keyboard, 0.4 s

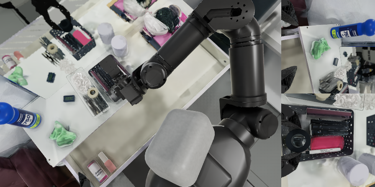R -73 809 264, -16 91 37, 77 -12 62, 54. L -270 762 -108, -38 58 72, 89 1 46, 92. Camera 880, 0 96 27, 100 0 0

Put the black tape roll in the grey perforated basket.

R> d1 f21 w1 x35
